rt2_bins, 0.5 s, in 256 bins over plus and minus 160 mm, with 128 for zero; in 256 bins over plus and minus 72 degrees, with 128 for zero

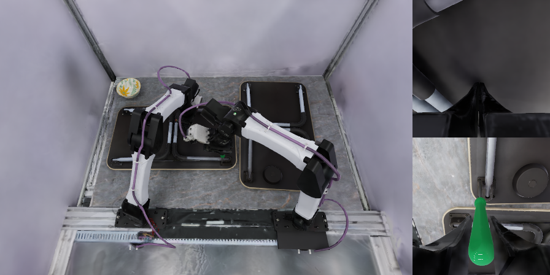R 229 -3 172, 1 33 -94, 100 3 2, 21. L 415 155 23, 9 -3 -100, -35 -94 -1, 0. Camera -134 17 944, 47 4 -88, 2 -100 -3

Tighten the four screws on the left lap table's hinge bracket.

0 129 128 125 127 128 127 255 128 128 128 128 128 128 255
